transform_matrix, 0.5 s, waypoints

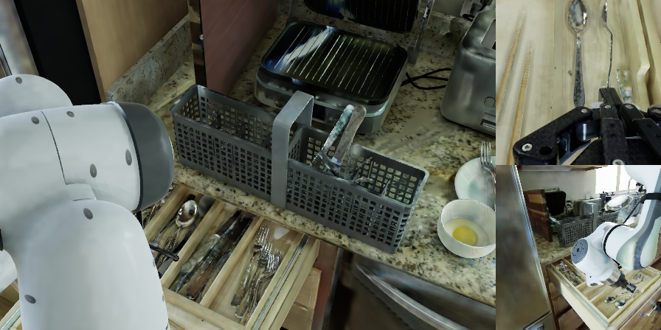R 289 228 -79, -23 -64 -74, -96 25 7, 3. Camera -69 -119 871, 65 18 -74, 26 -97 0
matrix: -0.140 -0.964 -0.225 0.289 -0.726 0.254 -0.639 0.228 0.673 0.074 -0.736 -0.079; gripper: 0.003

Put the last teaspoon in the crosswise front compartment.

matrix: -0.149 -0.964 -0.220 0.287 -0.740 0.256 -0.622 0.230 0.656 0.070 -0.752 -0.083; gripper: 0.018
